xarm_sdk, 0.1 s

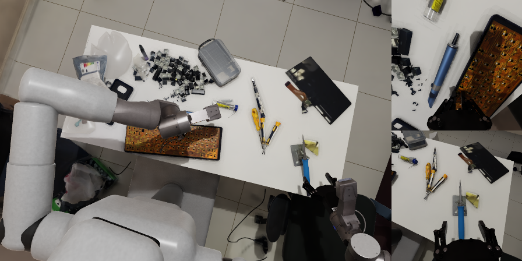R 255 -493 111, 62 27 -74, 39 -92 0, 69. L 327 2 29, 5 2 -100, -86 -51 -5, 11. Camera 238 -92 1024, 9 3 -100, 23 -97 -1
right.set_servo_cartesian([254.6, -492.9, 111.2, -179.8, -42.5, 23.0])
right.set_gripper_position(835)
left.set_servo_cartesian([326.9, 1.7, 29.5, -176.9, -0.7, -59.3])
left.set_gripper_position(129)

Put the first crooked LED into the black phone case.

right.set_gripper_position(846)
left.set_servo_cartesian([326.8, 2.6, 25.8, -176.9, -0.8, -59.3])
left.set_gripper_position(9)
